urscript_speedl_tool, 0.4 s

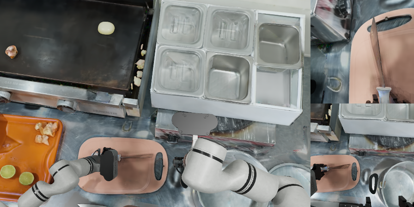R 93 910 243, 1 97 25, 100 0 -5, 54. L -158 1297 368, 34 85 39, -5 44 -90, 26. Camera 1329, 0 91 42, 100 0 0

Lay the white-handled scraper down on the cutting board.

speedl(in_tool([0.000, 0.000, 0.000, 0.00, 0.00, 0.00]), a=5) # right
rq_move(34) # right
speedl(in_tool([0.000, -0.001, 0.000, 0.01, 0.00, 0.00]), a=5) # left
rq_move(39) # left
